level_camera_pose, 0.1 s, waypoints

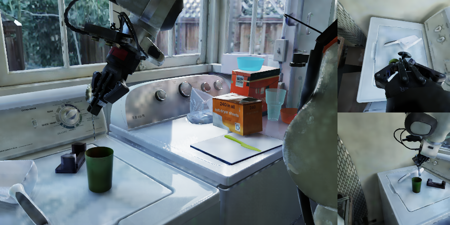R -179 187 687, -49 81 -30, -66 -13 74, 7. Camera 403, 0 28 96, 100 0 0
R455547422451581470434487574007

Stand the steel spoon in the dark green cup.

R458547419451581469434488574000
